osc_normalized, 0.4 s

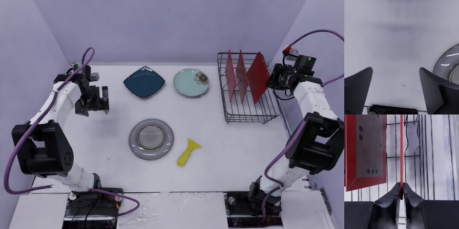R 464 -401 180, 78 7 -62, -1 -99 -12, 3. L 319 339 130, 32 7 -94, 18 -98 0, 74. Camera -129 14 855, 52 1 -85, 3 -100 1

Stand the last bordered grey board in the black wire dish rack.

[0.003, 0.081, -0.064, -0.158, -0.002, 0.001, 1.00, 0.000, 0.000, 0.000, 0.000, 0.000, 0.000, -0.69]
